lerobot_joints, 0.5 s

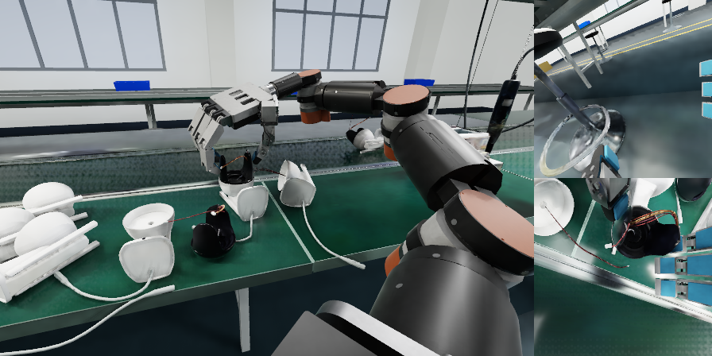R joints 23 41 144 48 8 80 -108, 522 -457 116, 17 -22 -96, -73 -68 3, 59, tips -99 -55 142, -122 -144 145, -81 -139 137, -55 -157 134. L joints -79 -76 -125 85 -69 -107 -2, 458 447 -450, 87 31 -38, 31 -95 -7, 144, tips -105 36 147, -156 204 127, -127 221 126, -95 235 127. Torso joints 210. Base. Head -51 25. Camera 100 -37 335, 57 -71 -41, -78 -63 1
{"right_j1.pos": 22.9, "right_j2.pos": 40.7, "right_j3.pos": 143.9, "right_j4.pos": 47.6, "right_j5.pos": 8.0, "right_j6.pos": 80.4, "right_j7.pos": -107.8, "right_grip.pos": 42, "right_thumb_x.pos": -99.0, "right_thumb_y.pos": -54.5, "right_thumb_z.pos": 142.4, "right_index_x.pos": -121.9, "right_index_y.pos": -144.0, "right_index_z.pos": 144.8, "right_middle_x.pos": -80.7, "right_middle_y.pos": -139.4, "right_middle_z.pos": 137.3, "right_ring_x.pos": -54.9, "right_ring_y.pos": -156.8, "right_ring_z.pos": 134.3, "left_j1.pos": -79.0, "left_j2.pos": -75.8, "left_j3.pos": -125.3, "left_j4.pos": 84.8, "left_j5.pos": -69.3, "left_j6.pos": -106.5, "left_j7.pos": -2.0, "left_grip.pos": 99, "left_thumb_x.pos": -104.6, "left_thumb_y.pos": 35.5, "left_thumb_z.pos": 147.1, "left_index_x.pos": -156.5, "left_index_y.pos": 204.1, "left_index_z.pos": 127.5, "left_middle_x.pos": -126.6, "left_middle_y.pos": 221.1, "left_middle_z.pos": 126.4, "left_ring_x.pos": -94.8, "left_ring_y.pos": 234.8, "left_ring_z.pos": 126.7, "t1.pos": 210.2, "forward.pos": 0.0, "left.pos": 0.0, "turn_left.pos": 0.0, "pan.pos": -50.9, "tilt.pos": 25.1}

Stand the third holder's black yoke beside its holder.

{"right_j1.pos": 23.7, "right_j2.pos": 43.2, "right_j3.pos": 144.8, "right_j4.pos": 42.3, "right_j5.pos": 7.8, "right_j6.pos": 83.6, "right_j7.pos": -104.8, "right_grip.pos": 41, "right_thumb_x.pos": -99.0, "right_thumb_y.pos": -54.6, "right_thumb_z.pos": 142.3, "right_index_x.pos": -121.5, "right_index_y.pos": -143.5, "right_index_z.pos": 144.8, "right_middle_x.pos": -80.7, "right_middle_y.pos": -139.4, "right_middle_z.pos": 137.3, "right_ring_x.pos": -54.9, "right_ring_y.pos": -156.8, "right_ring_z.pos": 134.3, "left_j1.pos": -79.0, "left_j2.pos": -75.8, "left_j3.pos": -125.3, "left_j4.pos": 84.8, "left_j5.pos": -69.3, "left_j6.pos": -106.5, "left_j7.pos": -2.0, "left_grip.pos": 99, "left_thumb_x.pos": -104.5, "left_thumb_y.pos": 35.5, "left_thumb_z.pos": 147.1, "left_index_x.pos": -157.0, "left_index_y.pos": 204.9, "left_index_z.pos": 126.9, "left_middle_x.pos": -126.8, "left_middle_y.pos": 221.4, "left_middle_z.pos": 126.2, "left_ring_x.pos": -94.8, "left_ring_y.pos": 234.8, "left_ring_z.pos": 126.7, "t1.pos": 210.2, "forward.pos": 0.0, "left.pos": 0.0, "turn_left.pos": 0.0, "pan.pos": -50.8, "tilt.pos": 25.1}
